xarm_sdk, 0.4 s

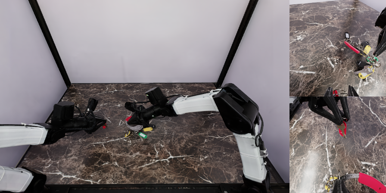R 289 72 93, -7 86 -50, 100 4 -6, 2. L 291 207 103, 55 -70 -46, -68 -69 25, 19. Camera -171 2 656, 76 0 -65, -1 -100 0
right.set_servo_cartesian([288.8, 71.6, 92.6, -172.8, -59.4, 86.1])
right.set_gripper_position(16)
left.set_servo_cartesian([290.5, 206.6, 103.3, 151.5, -58.6, -19.5])
left.set_gripper_position(182)

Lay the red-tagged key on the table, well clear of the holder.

right.set_gripper_position(0)
left.set_servo_cartesian([327.6, 266.1, 99.8, 162.6, -52.4, -7.9])
left.set_gripper_position(170)
